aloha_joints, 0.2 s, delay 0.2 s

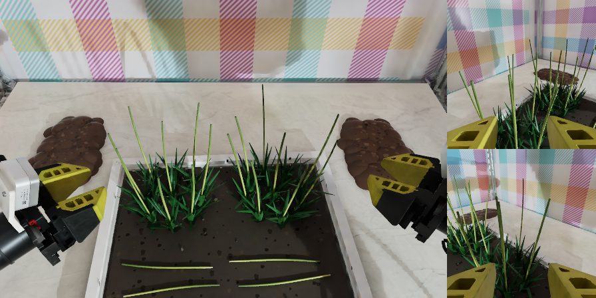R joints -14 64 11 53 -61 2, 285 -228 192, 69 72 -1, 72 -69 -1, 36. L joints -5 47 8 42 43 0, 256 169 211, 68 -74 3, -73 -68 -3, 38. Camera -30 -1 585, 68 -1 -73, -1 -100 0
[-0.083, 0.814, 0.141, 0.733, 0.743, 0.002, 0.40, -0.251, 1.112, 0.191, 0.931, -1.070, 0.031, 0.39]

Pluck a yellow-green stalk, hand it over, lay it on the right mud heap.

[-1.060, 1.080, 0.245, 0.631, -0.409, -0.062, 0.38, -0.251, 1.112, 0.191, 0.931, -1.070, 0.031, 0.39]
